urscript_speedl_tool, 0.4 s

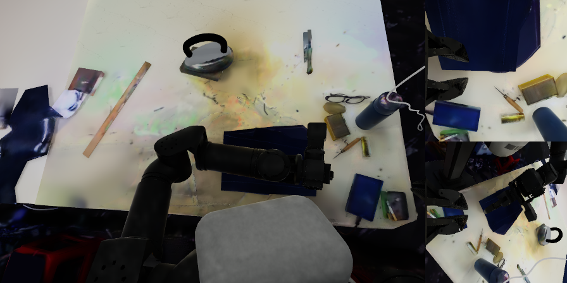R 369 633 47, -65 72 26, 54 19 82, 10. L 195 820 111, 27 96 9, 95 -25 -19, 34. Camera 854, -18 94 28, 98 19 0

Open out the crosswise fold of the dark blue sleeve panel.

speedl(in_tool([0.000, 0.000, 0.000, 0.00, 0.00, 0.00]), a=5) # right
rq_move(228) # right
speedl(in_tool([-0.007, -0.004, 0.022, -0.01, -0.01, 0.00]), a=5) # left
rq_move(162) # left
